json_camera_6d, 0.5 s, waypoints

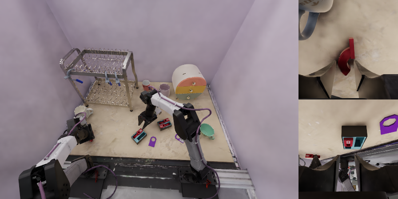R -46 174 780, -23 78 59, 70 55 -45, 33. L -406 261 801, -15 17 97, 92 -34 20, 40. Camera 801, -1 -63 -78
{"right": {"position": [-0.046, 0.174, 0.780], "rotation": [0.673, -0.313, 0.671, 0.704, 0.549, -0.450], "gripper": 0.033}, "left": {"position": [-0.406, 0.261, 0.801], "rotation": [-0.362, -0.926, 0.105, 0.920, -0.336, 0.204], "gripper": 0.040}}

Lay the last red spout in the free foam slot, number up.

{"right": {"position": [-0.046, 0.174, 0.780], "rotation": [0.673, -0.312, 0.671, 0.704, 0.548, -0.451], "gripper": 0.033}, "left": {"position": [-0.407, 0.261, 0.801], "rotation": [-0.363, -0.926, 0.102, 0.918, -0.336, 0.213], "gripper": 0.040}}
